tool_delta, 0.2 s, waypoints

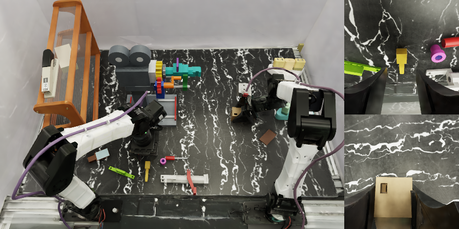R 217 891 536, -86 50 10, 12 0 99, 42. L -124 865 350, 1 100 9, 100 0 -4, 41. Camera 921, -3 85 52, 100 4 0

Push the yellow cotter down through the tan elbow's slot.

R500500500500500500458 L498503518499501501501
